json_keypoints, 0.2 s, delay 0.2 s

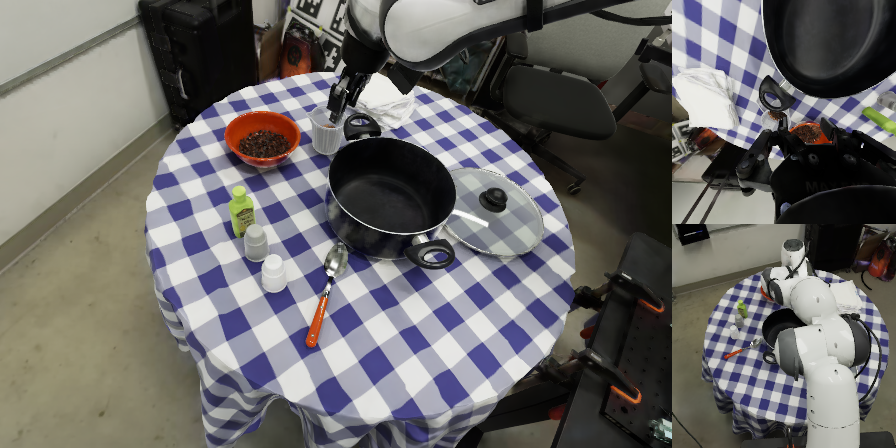R 783 49 166, 18 -2 -98, -20 98 -6, 57. Camera 456 516 573, 32 -50 -80, -75 -65 11
{"arm": {"points": [761.2, 51.7, 283.5, 790.6, 11.8, 167.7, 775.6, 86.7, 163.4]}}

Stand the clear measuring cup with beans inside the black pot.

{"arm": {"points": [812.6, 42.2, 248.0, 841.7, 1.0, 132.7, 826.4, 75.3, 127.3]}}
